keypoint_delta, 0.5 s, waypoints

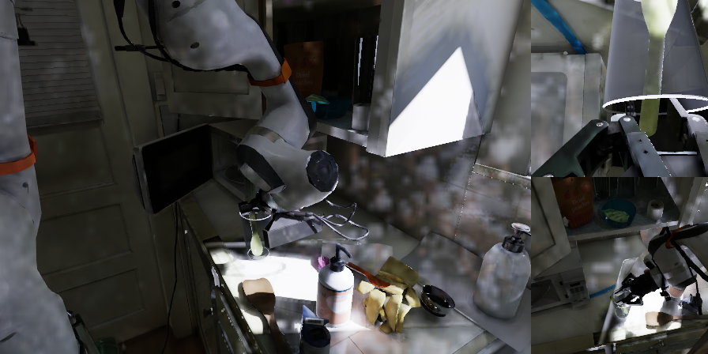R -39 372 698, -37 58 73, -89 0 -45, 36. Camera 511, -1 38 93, 100 3 0

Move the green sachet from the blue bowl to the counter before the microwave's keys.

R515455473498512490504505498
